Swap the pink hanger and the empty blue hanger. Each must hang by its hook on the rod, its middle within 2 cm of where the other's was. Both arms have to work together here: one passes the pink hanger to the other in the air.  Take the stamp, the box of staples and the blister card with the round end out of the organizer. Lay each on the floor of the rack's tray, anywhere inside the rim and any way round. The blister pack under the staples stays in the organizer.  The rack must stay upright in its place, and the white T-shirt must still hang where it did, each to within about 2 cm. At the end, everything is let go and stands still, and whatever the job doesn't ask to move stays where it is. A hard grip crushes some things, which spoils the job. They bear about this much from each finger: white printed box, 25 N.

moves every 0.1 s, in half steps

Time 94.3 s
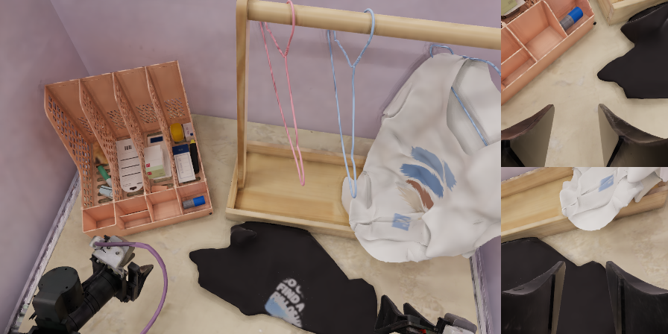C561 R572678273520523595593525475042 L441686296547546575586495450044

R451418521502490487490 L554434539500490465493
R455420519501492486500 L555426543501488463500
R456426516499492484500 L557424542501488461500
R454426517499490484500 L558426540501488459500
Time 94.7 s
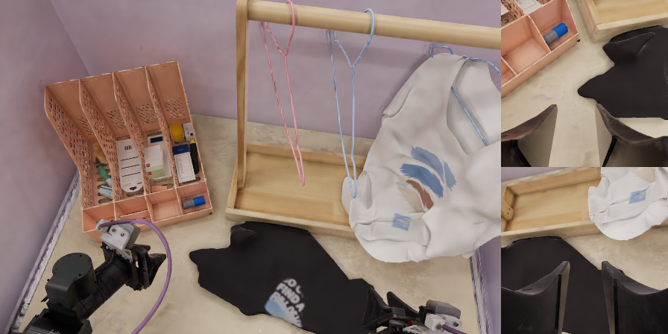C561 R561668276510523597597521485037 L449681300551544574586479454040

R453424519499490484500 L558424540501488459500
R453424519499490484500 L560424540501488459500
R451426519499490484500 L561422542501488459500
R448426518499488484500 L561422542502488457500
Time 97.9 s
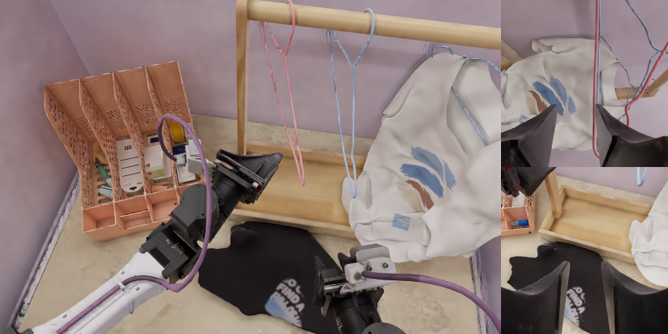C561 R531638286487527595599500513037 L511639333554504584511401497040

L520452507505496481500
L519454505505496481500
L519456505505498481500
L513458504505498485500
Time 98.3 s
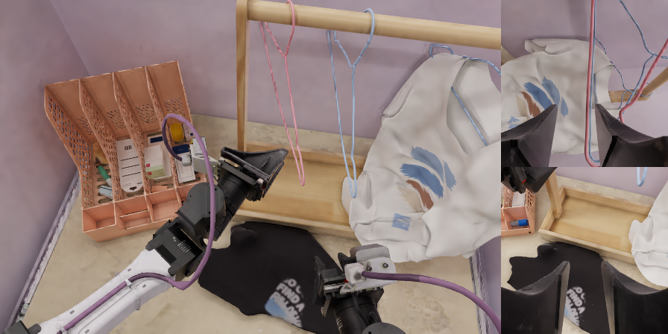C561 R531638286487527595599500513037 L513638334553503585507400499040

L509460502506498487500
L506462499506498489500
L506462499506500491500
L506464497506500491500
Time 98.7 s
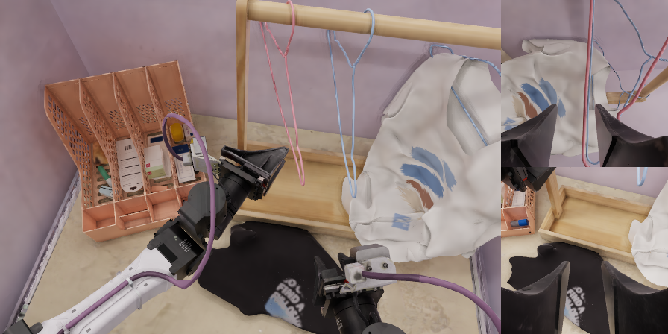C561 R531638286487527595599500513037 L514637334553502585505400499040

L506466497507500493500
L506472497507500493500
L504482497505500495500
L502490500
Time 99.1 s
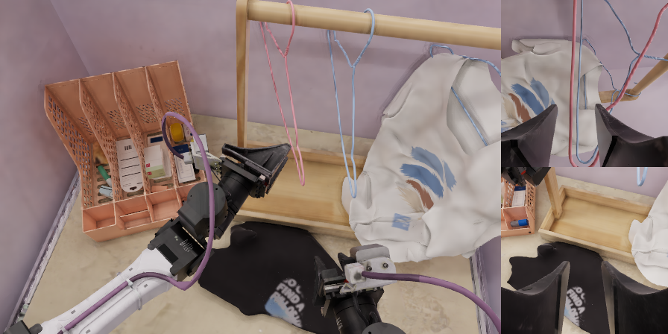C561 R531638286487527595599500513037 L514633334553498585502400496040

L500496502
hold
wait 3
L503504514502500502500
L505508526504500501500
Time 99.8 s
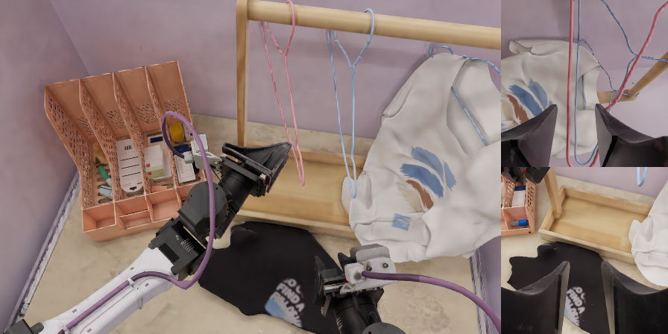C561 R531638286487527595599500513037 L515633334553497585501400496040

L513510546507500503500
L516510562507500503500
L518502566507502503500
L518496564507502503500
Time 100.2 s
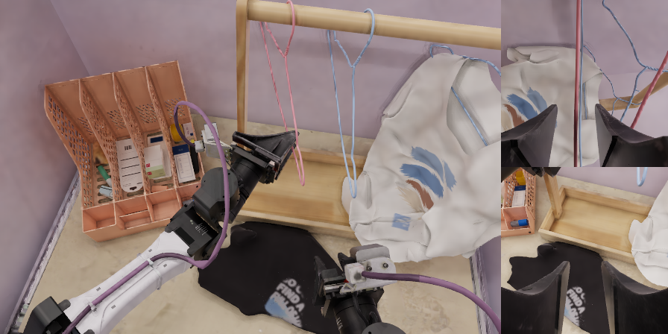C561 R531638286487527595599500513037 L519635342552496585501400494040

L516494544505502503500
L515496528503502506500
L507504515501502508500
L501510508499502508500
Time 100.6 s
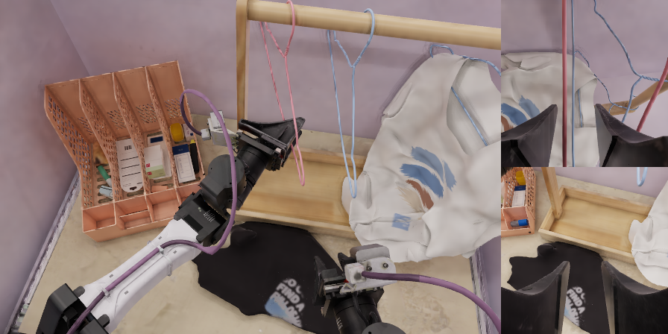C561 R531638286487527595599500513037 L522632347552492585498400491040

L499518504498502509500
L499520504498502509500
L499520504498502509500
L499520504498502509500
L497518505498502509460
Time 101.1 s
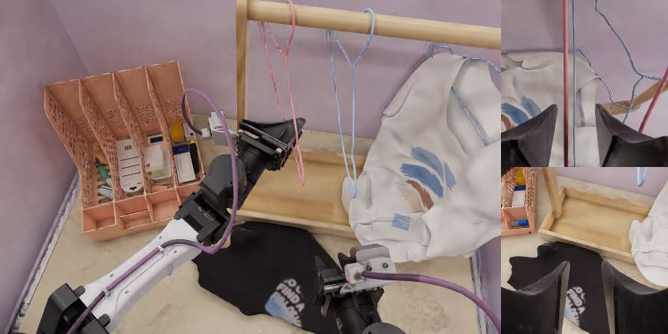C561 R531638286487527595599500513037 L522633347552493585500400491033

L497514505497502507460
L497508505499500504475
L496504503
hold
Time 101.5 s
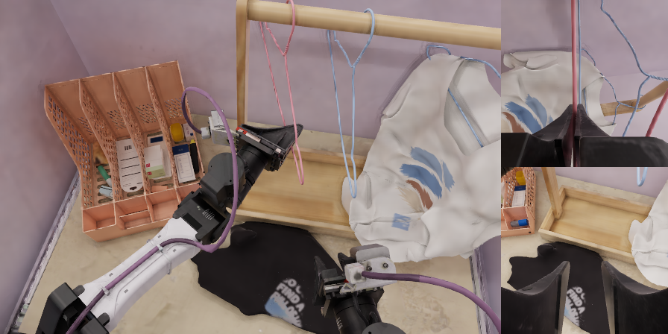C561 R531638286487527595599500513037 L522634348553494585502400492003

hold
L498494500
L498486500
L500472500
L500460498
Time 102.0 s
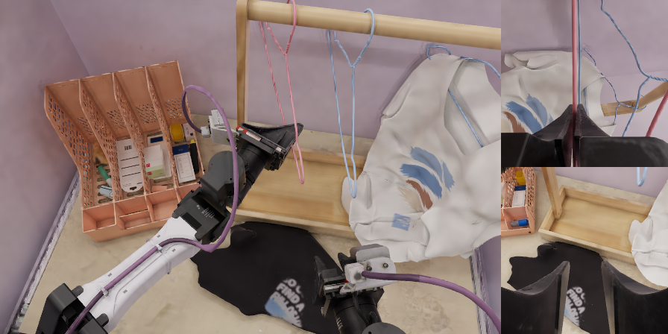C561 R531638286487527595599500513037 L522633348553495585503400493003

L499446494
L499440492
L501434482
L503426473
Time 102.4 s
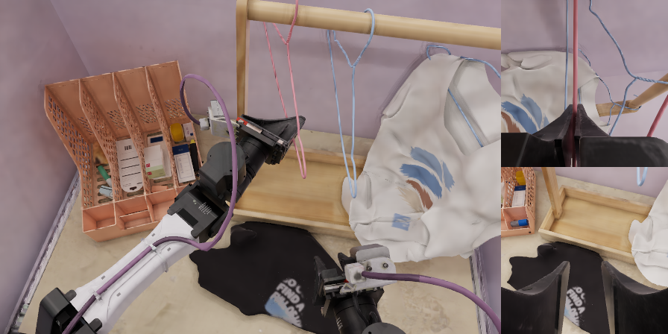C561 R531638286487527595599500513036 L522627348553497584505400493003

L506428454
L505428438503498493498
L506444413503498493498
L507446393504498491498
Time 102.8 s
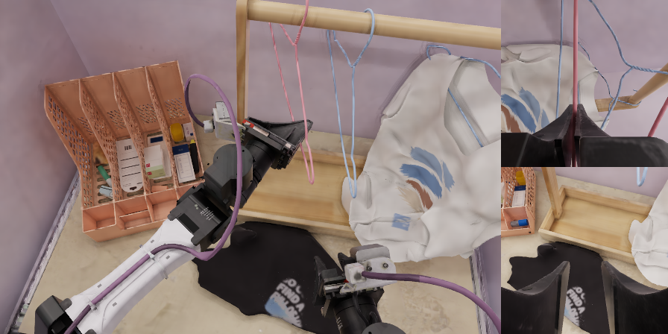C561 R531638285487527595599500513036 L525624341554499584507400495003

L496450413506498491498
L493476428506496491498
L489504443508494490498
L489514453506494491498
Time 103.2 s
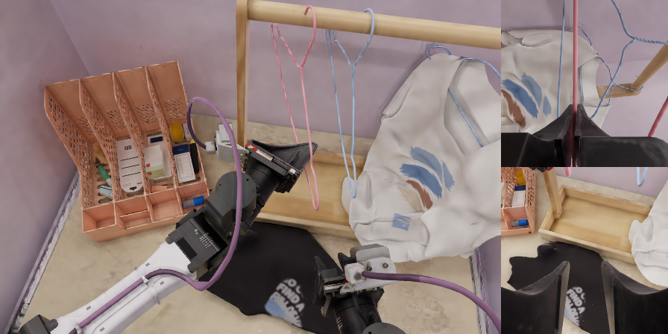C561 R531638285487527595599500513036 L526629332555502584508400497003

L493512461508496488498
L494492467511496484498
L487488474513496483498
L487484474513496483498
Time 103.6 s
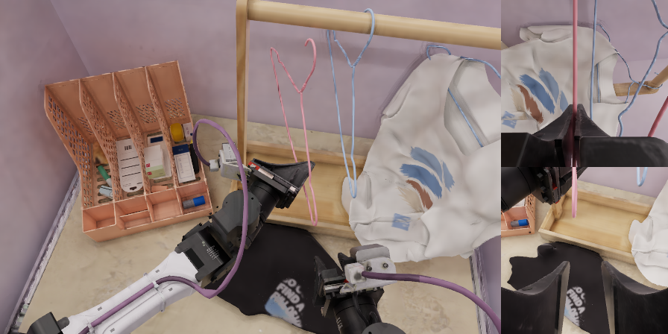C561 R531638285487527595599500513036 L527639329554504584510401498003

L489468476513498483498
L489462476513498483498
L492460477513498483498
L492466477511498484498
